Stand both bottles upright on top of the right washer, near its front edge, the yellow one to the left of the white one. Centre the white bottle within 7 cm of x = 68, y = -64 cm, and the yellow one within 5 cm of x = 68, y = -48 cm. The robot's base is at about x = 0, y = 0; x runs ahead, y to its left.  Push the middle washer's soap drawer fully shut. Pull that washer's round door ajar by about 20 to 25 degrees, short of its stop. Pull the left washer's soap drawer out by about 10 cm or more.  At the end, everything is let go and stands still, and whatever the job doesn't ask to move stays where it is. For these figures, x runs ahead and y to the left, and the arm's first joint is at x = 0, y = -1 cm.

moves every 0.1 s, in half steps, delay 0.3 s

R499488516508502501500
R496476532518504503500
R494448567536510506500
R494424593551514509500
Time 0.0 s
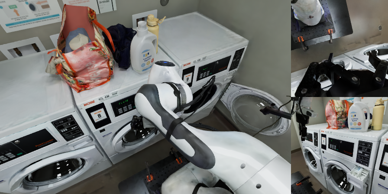C551 R500663321482594472405476482088e569597234

R497402614565518508500
R500390624571522508500
R502388628572524505500
R502388628572524503500
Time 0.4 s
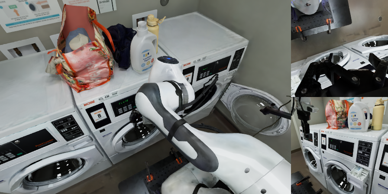C551 R498653335475597496405474481088e569598231

R504392626568524502500
R506396624566522498500
R508400622562522496500
R508402620558520494500
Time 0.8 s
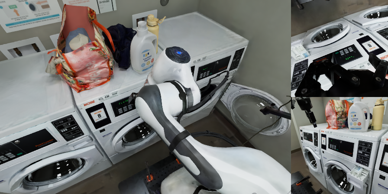C551 R497639352472592528405476482088e567601227

R508406620554520495500
R506408624552520493500
R504412628550518491500
R502414632547518489500
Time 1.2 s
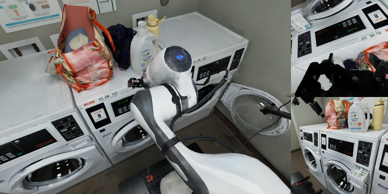C551 R497624369476578557403482484088e561600226

R503416636545516489500
R501418642543516489500
R502424652541514489500
R500428660539512489500
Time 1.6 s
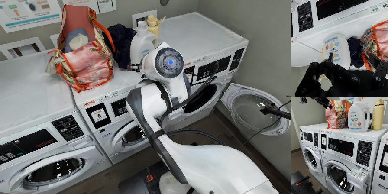C551 R498612386483562577401489487088e552596229

R498442660532508492500
R496454657526506492500
R494466629518504497500
R492472603514504497500
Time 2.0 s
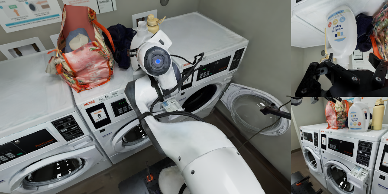C551 R499602406491545589400497491088e540590240

R492478567508502499500
R492480539
R493482518
R497484510
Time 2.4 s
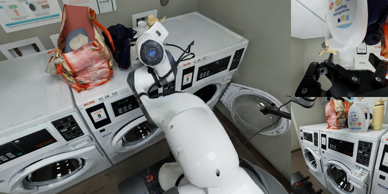C551 R498599422493539592400500492088e534585253

R499488508
R500492506
R502496506
R502500504
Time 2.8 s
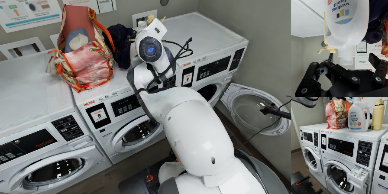C551 R498598423493538592400500492088e533585256

hold
hold
hold
hold
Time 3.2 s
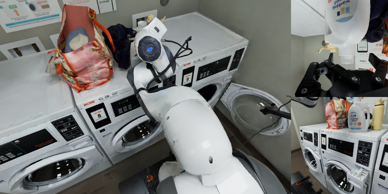C551 R498597424494538592400500493088e532585256

hold
R497502516
R496504534
R496506560
R495508582
R494510597
R492510601
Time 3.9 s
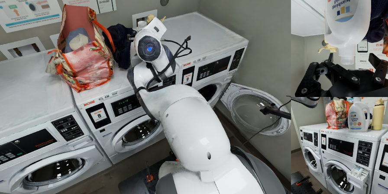C551 R498598427494538592400500493088e532584260

R492506589
R491502575
R491498549
R492494527
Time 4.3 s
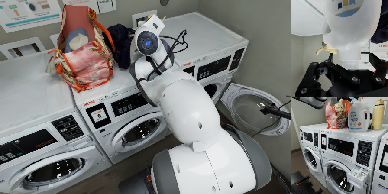C551 R498600441494538592400501494088e531583272

R493494510500500502493
R494494502500500500493
R496496498500500500488
R498498498500500498494
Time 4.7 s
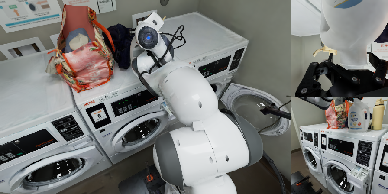C551 R497600446493538592400499493086e532583278

R500500498500500498460
R500502498500500498460
R502502498500500500460
R502502498500500500460
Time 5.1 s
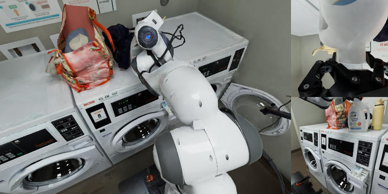C551 R496600446493537592400499493067e532583278

R502502498500500500460
R502502498500500500460
R502502498500500500460
hold
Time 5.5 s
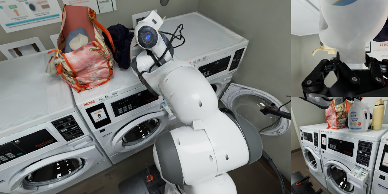C551 R496600446493537593400499493057e532583278

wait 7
R508482499500504500490
R514462501500506500490
R536440506500514500490
R557416510500520500490
R596406522502526500490
R624402532504530500490
R647418543504530500490
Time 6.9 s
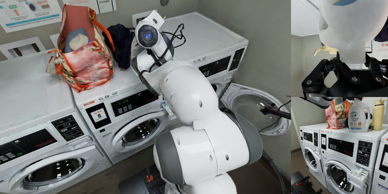C551 R500599446496539592400500496057e532583279

R657434550504528500490
R656448560504524500490
R653458570504520502490
R647460581504514502490
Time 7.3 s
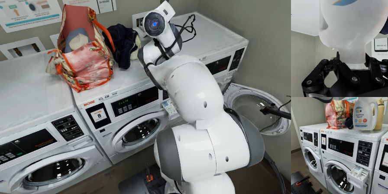C551 R520592450510539591401500511057e534583280

R646460589504510502490
R642458597506506500490
R639458605506502498490
R637458612506498498490
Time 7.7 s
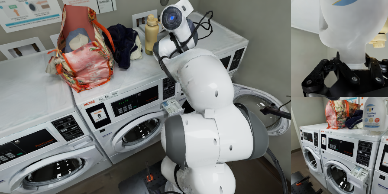C551 R543592458519540590402499521057e540583288

R638460616506496498490
R638464618506494498490
R640468617506492498490
R633472612504490498490
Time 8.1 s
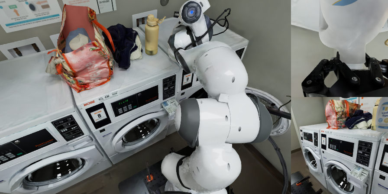C551 R565592470521540589403499523057e550586299

R631474606504490500490
R620476597504488500490
R614478589506488500490
R603480580506486502490
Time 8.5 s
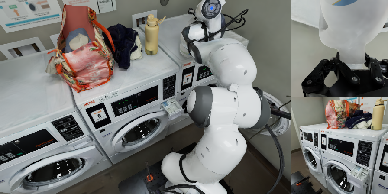C551 R585594483520540590402500522057e561593313

R597482572506486502490
R582482561506488502490
R569480552506490502490
R542478537506492502490
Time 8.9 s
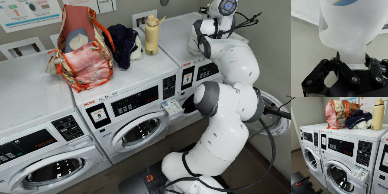C551 R601596493516540590402501518057e570603325

R518476527506492502490
R499474520506494502490
R491474515504494502490
R489474511504494502490
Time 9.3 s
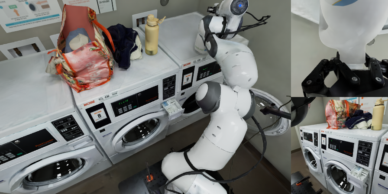C551 R611597497514539591401501515057e574613332

R491476509504496500490
R496476506
R504476502
R510476497
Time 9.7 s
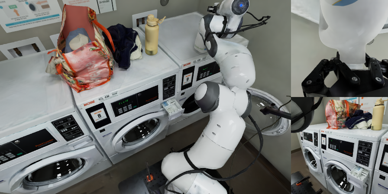C551 R609596499512539591401500513057e574615335

R512480495
R508488496
R502496498
hold
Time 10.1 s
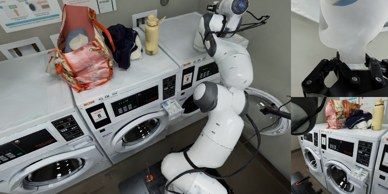C551 R610593499512537592401500513057e574617336

R496504500
R498504500
hold
hold
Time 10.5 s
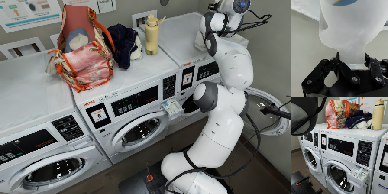C551 R610593499512537592401500513057e574617336

hold
R502514498
R502524498498498500490
R502532496
R504534494
R506530494
R503524492
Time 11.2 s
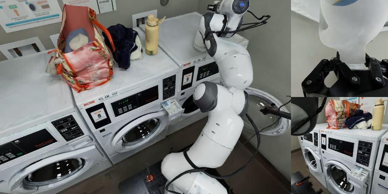C551 R610596500511538592401499513057e574617336

R499512490
R497506488
R497506486
R499506486
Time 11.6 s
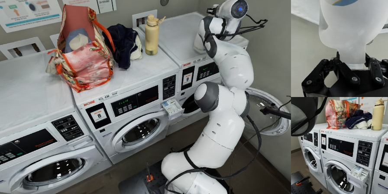C551 R610599500511537592401499513057e575617335

R497506488
R494510492
R490512499498498500531
R488512503498498500531
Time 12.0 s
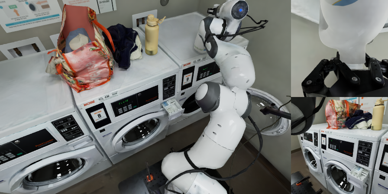C551 R611598499512537592401500513057e575615334

R492510504500500500531
R498516504498500500523
R502524504496500502514
R506524506496500502505
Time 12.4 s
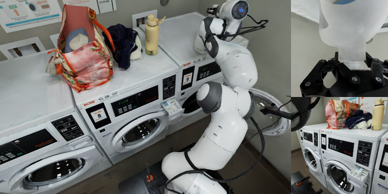C551 R610597498511536593401500512074e576613332

R508518503
R506512504
R504506504
R502504504
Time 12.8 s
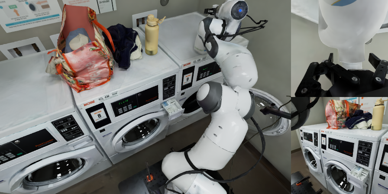C551 R610599498511537592401500512088e576613332

R500502504
hold
R500498504
R500496502
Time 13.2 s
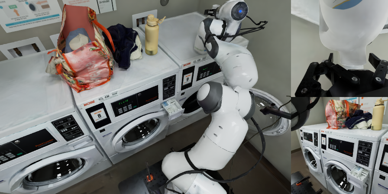C551 R610600498511538592401500512088e576613332

R500496502
R500496502
R498498502
R498498504
R496500504
hold
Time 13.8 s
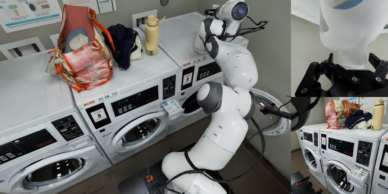C551 R610600498511538592401499512088e576614332

hold
hold
hold
hold
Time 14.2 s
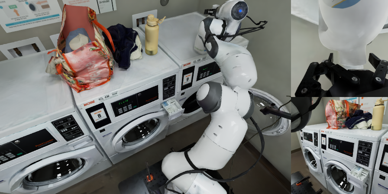C551 R610600499511537592401499512088e576614333

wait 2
R497496480
R494494462500496500500
R488490441500494500500
R481488423500490498500
R468494412502486498500
R454502411504484496500
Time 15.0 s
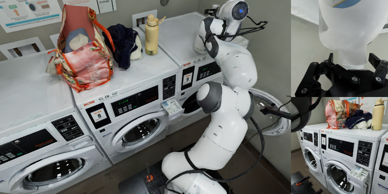C551 R610599498509537592401498511088e577612330

R441514418504480496500
R433524426504480496500
R426530437506476496500
R422530443508474496500
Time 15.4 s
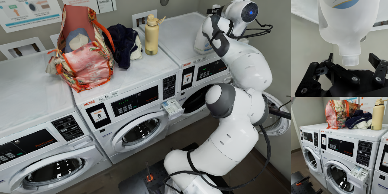C551 R607595489500534594400497502088e580605321

R416528447510472497500
R413524451512468501500
R401522454516462503500
R393518453518456507500
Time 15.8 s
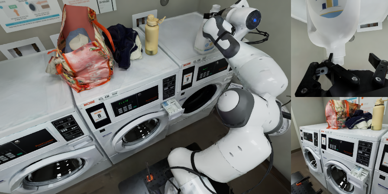C551 R597598482487532594401497487088e585602312

R381516451523450511500
R373512450525446512500
R360510449527442514500
R354504447529440514500
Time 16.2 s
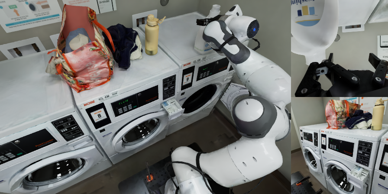C551 R583603477467527591406496467088e595607307

R345500454531440516500
R335494462533440516500
R334488480531446516500
R339484496529454516500
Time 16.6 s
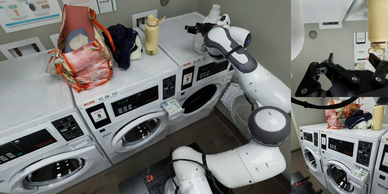C551 R559609472437514576423494437088e606623311

R376476506525468512500
R413468512521480509500
R460462507514490503500
R492458499510498499500
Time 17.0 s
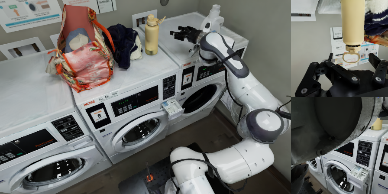C551 R536613471421502561439495421088e609635318

R511458491508500497500
R515460489508502496500
R511462487508502496500
R509466487506502496500
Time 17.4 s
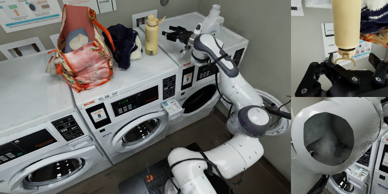C551 R530613474418497557443496418088e606641325

R507472488504502496500
R505484492
R504496494
R500504496
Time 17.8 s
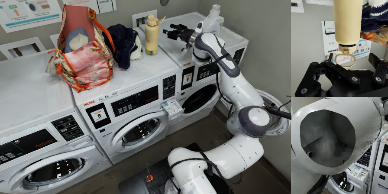C551 R531609473418496557443499418088e606641325

R498506496
R496504496
R496504498
hold
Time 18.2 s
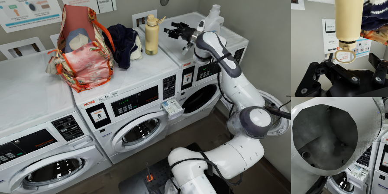C551 R532608472418496557443500418088e607641324

hold
hold
hold
R502504504
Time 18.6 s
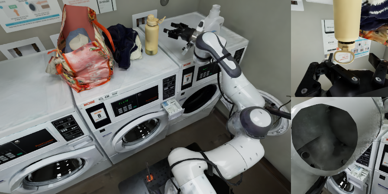C551 R531608472418496557443499418088e607641324

R502504504
R500504504
hold
hold
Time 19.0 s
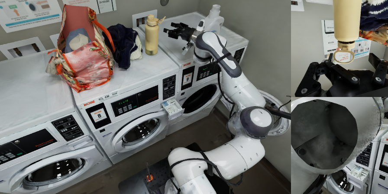C551 R531608472418497557443499418088e607640324

hold
hold
hold
R487498513
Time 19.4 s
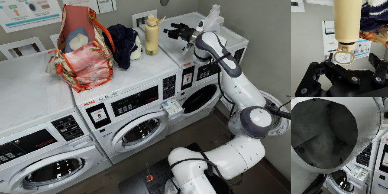C551 R531609472418497557443499418088e606640324

R471498524
R449498541502500502500
R432494558
R422492571
R423490575502500504500
R429490575
R434490572
